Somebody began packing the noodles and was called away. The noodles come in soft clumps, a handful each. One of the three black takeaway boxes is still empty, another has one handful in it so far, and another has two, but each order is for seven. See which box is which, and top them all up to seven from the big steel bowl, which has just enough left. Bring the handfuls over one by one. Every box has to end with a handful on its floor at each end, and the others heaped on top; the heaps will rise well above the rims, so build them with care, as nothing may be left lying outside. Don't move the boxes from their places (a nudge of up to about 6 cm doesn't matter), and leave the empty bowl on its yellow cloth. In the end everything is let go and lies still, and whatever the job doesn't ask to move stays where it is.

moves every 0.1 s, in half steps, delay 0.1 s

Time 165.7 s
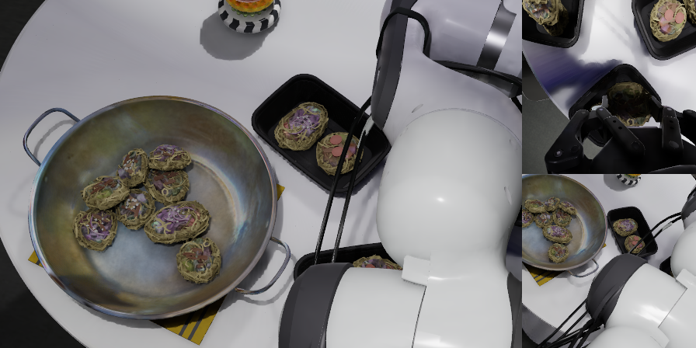C562 R571749395494599490468508594063e533652293

R525538510
R517540510
R505538507
R501534506
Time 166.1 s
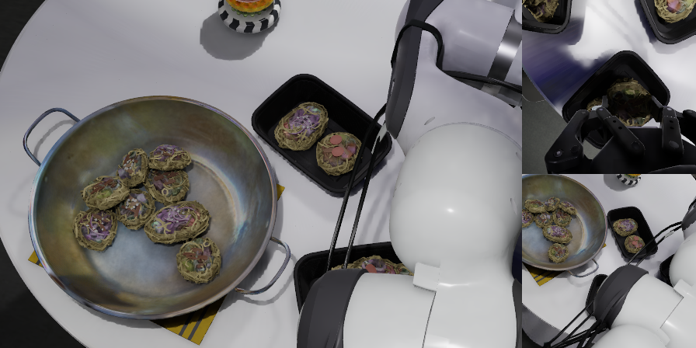C562 R576757397494599489470508595063e536661295

R500522504
R500518504
R500518504
R500520504
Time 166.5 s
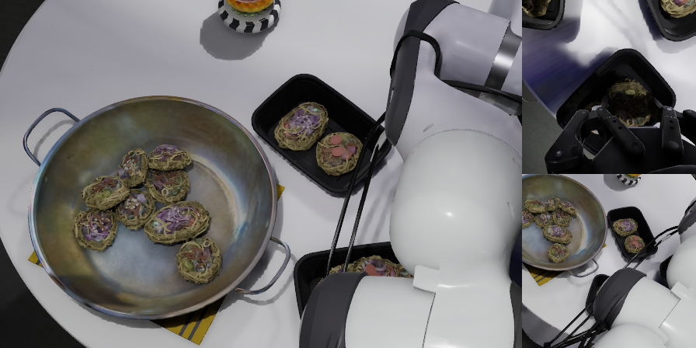C562 R576762397494599489470508595063e537664296

R500516504
R498510504
R498510504
R498516502
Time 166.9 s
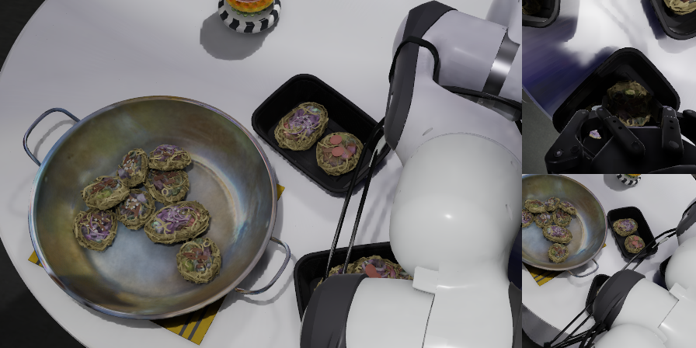C562 R576765397494599489470508595063e537666296

R500518502
R500510504
R498502504
R498498504
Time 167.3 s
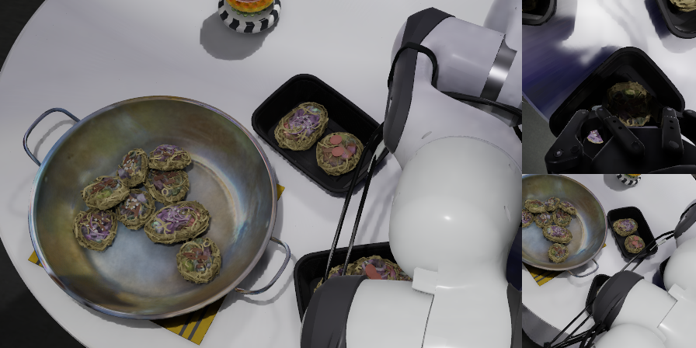C562 R576768397494599489470508595063e537667297

hold
hold
hold
R500500500500500502514
R500500500500500502513
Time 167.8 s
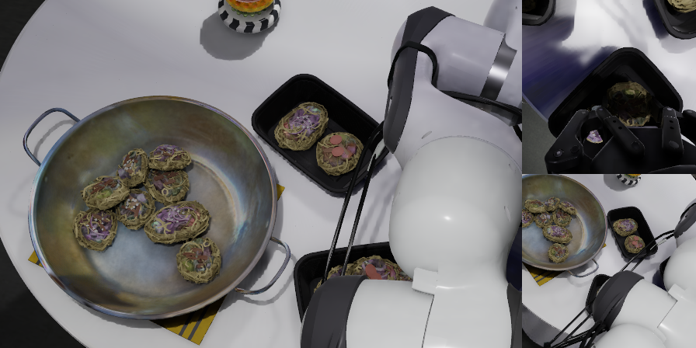C562 R576767397494599490470508595063e537667297

R500500500500500500513
R500500502500500500506
R500484502
R502464500
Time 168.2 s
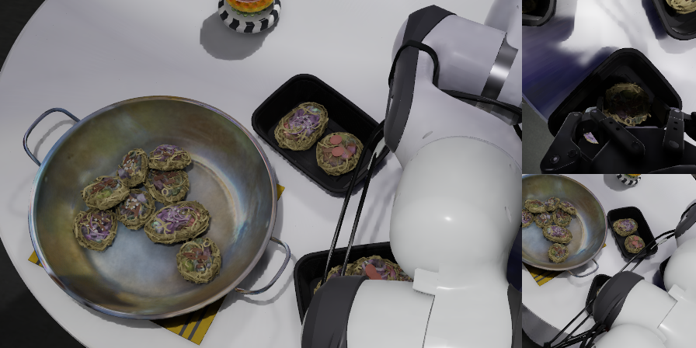C562 R576767398493599490470508595076e537667296

R498436498
R494422495
R463426488498508498500
R435434484500514496500
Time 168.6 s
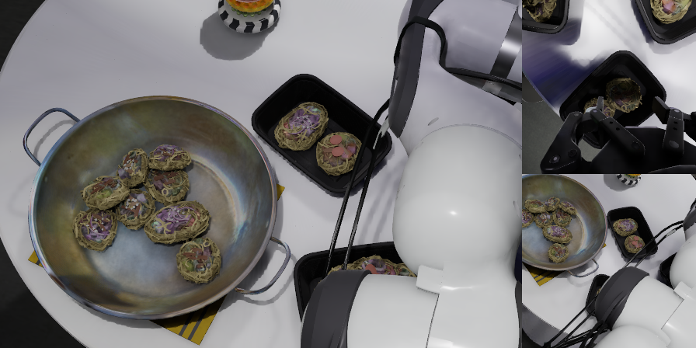C562 R575756398493599490470507595076e537662295

R419460480501514494500
R428482479501512494500
R440502478500512496500
R467502487500508498500
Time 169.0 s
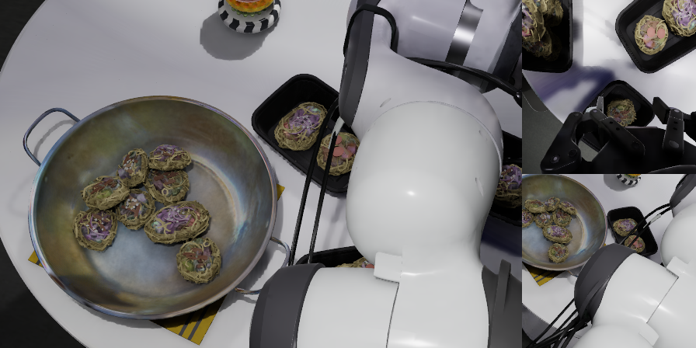C562 R559746395494599491480508598076e527646291

R461492486500510498500
R451492485500514498500
R427494481500516496500
R453496489500510496500
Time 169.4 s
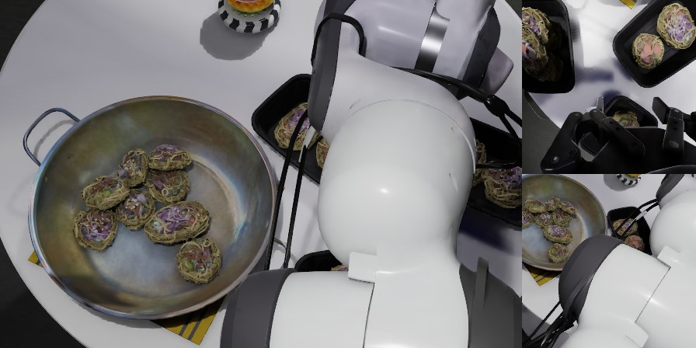C562 R549745392495599491489508599076e522640289

R463496488500510496500
R457496486502516498500
R427492481502518496500
R449494485500510496500
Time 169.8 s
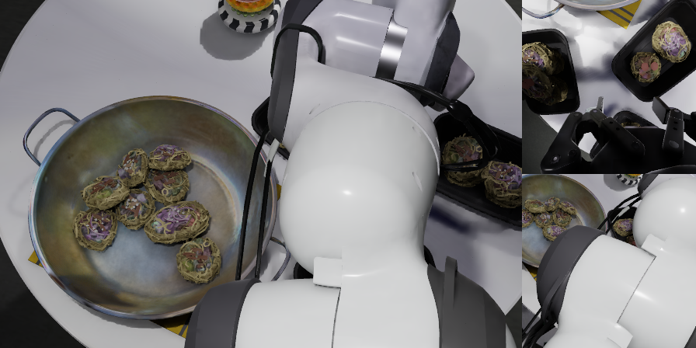C562 R538744390496600493499507600076e516636286

R463496486500510496500
R459498486502516498500
R429492483502518496500
R423492481502518496500
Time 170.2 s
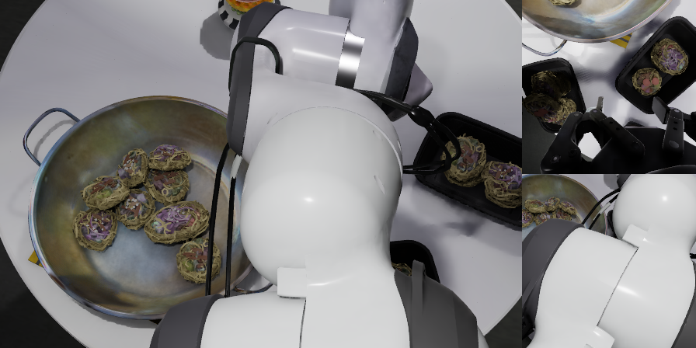C562 R527743387497600494509507599076e510632282

R437494482500518496500
R453496486500514496500
R447492487502514496500
R437492484502516496500
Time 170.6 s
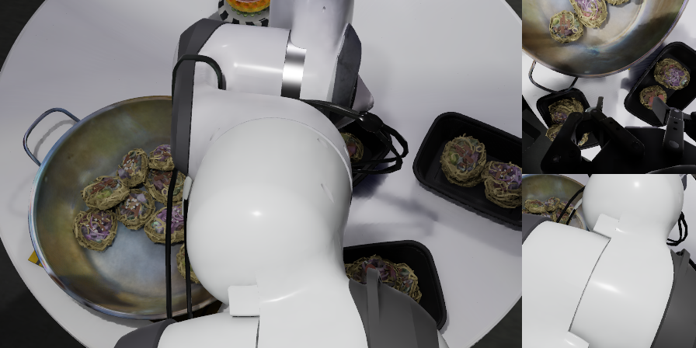C562 R513742385499600494521506598076e504628278

R455496484502512498500
R457496488500510496500
R455496488500514496500
R437492484500514496500
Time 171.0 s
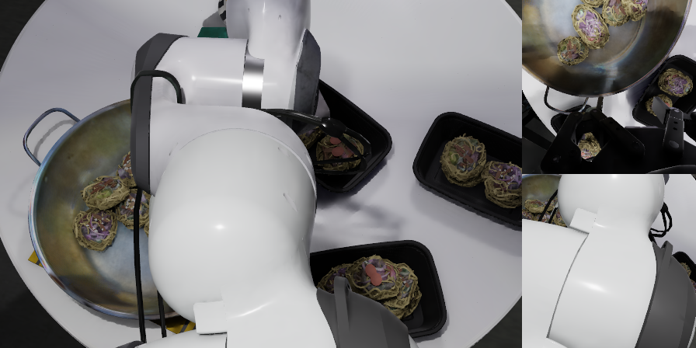C562 R502741382500600496531504595076e500626275

R439492482502512496500
R457494486502510498500
R459496488502510498500
R457496488500510498500
